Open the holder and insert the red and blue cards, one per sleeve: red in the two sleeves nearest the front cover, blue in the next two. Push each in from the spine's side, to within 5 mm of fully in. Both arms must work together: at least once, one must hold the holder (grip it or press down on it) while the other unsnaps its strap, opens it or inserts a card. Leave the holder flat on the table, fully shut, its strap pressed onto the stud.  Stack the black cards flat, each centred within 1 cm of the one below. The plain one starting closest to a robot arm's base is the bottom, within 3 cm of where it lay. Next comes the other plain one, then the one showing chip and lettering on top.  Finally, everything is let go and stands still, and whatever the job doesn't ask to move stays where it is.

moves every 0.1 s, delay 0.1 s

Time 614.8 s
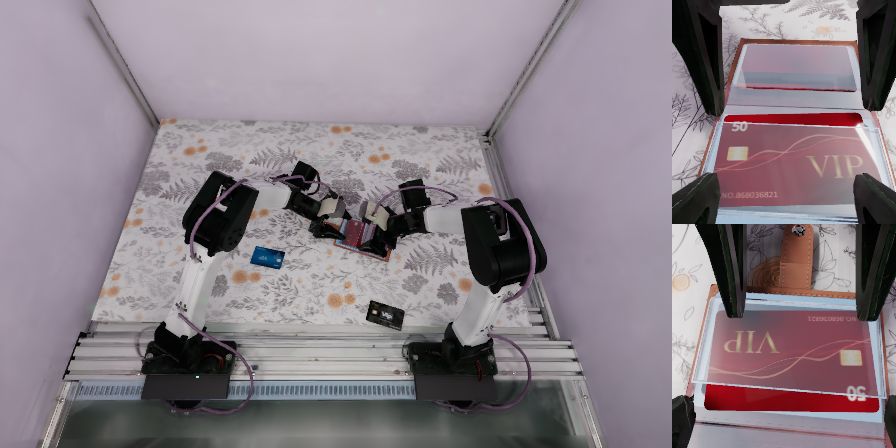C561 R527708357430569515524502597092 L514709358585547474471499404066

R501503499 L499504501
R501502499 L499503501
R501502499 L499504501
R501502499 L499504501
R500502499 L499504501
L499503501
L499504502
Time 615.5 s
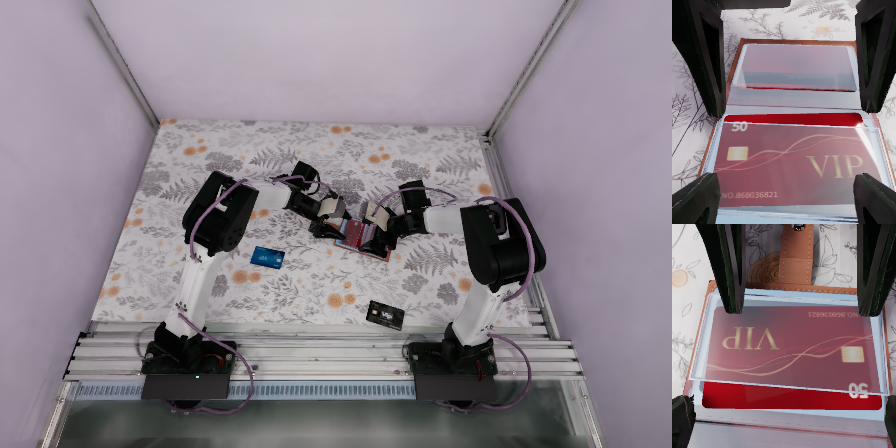C561 R527708357430569515524503597092 L514709358585547474471499404066

L499503502
L499504502
L499503501
L499503501
L499503501
L499504502
L499504501
L499504501
L499503501
L499504502
L499504502
R499500500 L499504501
L499503501
R499500501499501500500 L499503501
L499504501
L499503502
L499503502
L499503501
L499504501
L499504501
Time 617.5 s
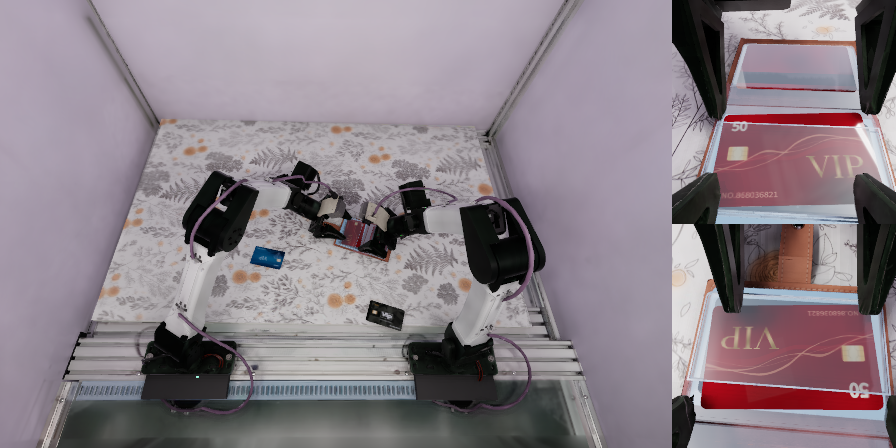C561 R527709357430569515524503597092 L514709358585547474471499404066

L499503502
L499504501
L499504501
L499504501
L499504501
L499503502
L499504502
L499503502
L499503501
L499503501
L499503501
L499504502
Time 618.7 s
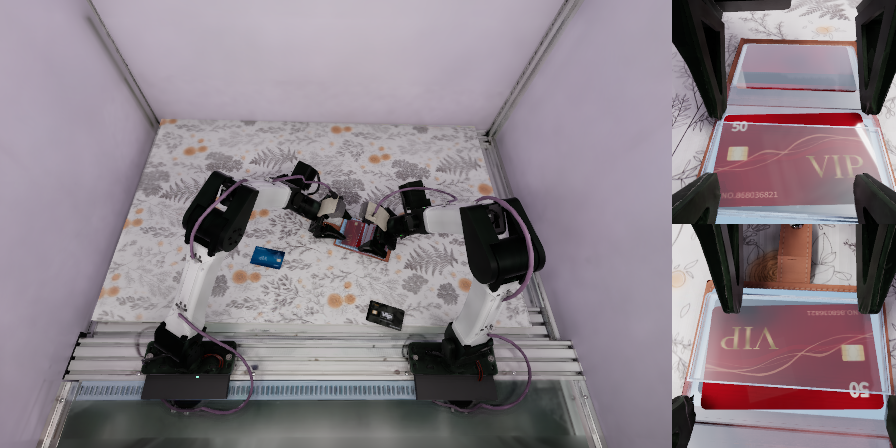C561 R527709357430569515525504597092 L514709358585547474471499404066

R499499501 L499504501
L499503501
L499503501
L499503502
L499504502
L499503502
L499503501
L499503501
L499503501
L499504501
L499503502
L499503502
L499504501
L499503501
L499504501
L499504502
L499503502
L499503501
L499504501
L499503501
R500500501501500500495 L499503502
R500500501501500500495 L499503502
R499500501501500500494 L499504502
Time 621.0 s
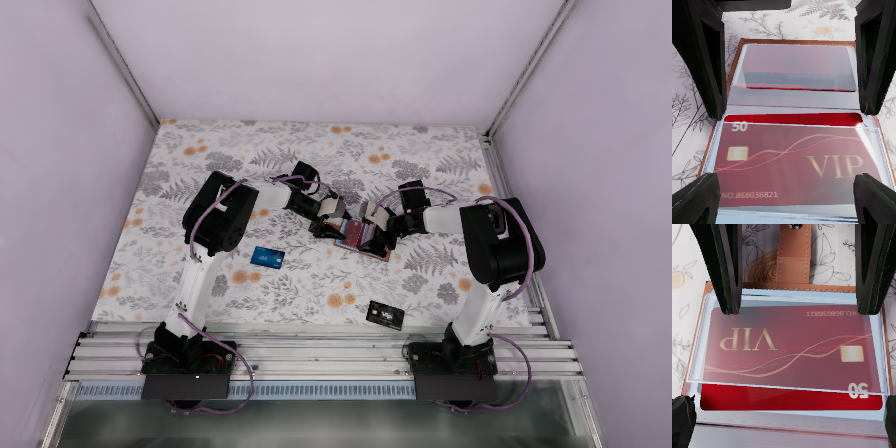C561 R527709357430570516525503597090 L514709358585547474471499404066

R499500499500500500494 L499503501
R499500499500500500494 L499504501
R499500498500500500494 L499504501
R499500498500500500495 L499504501
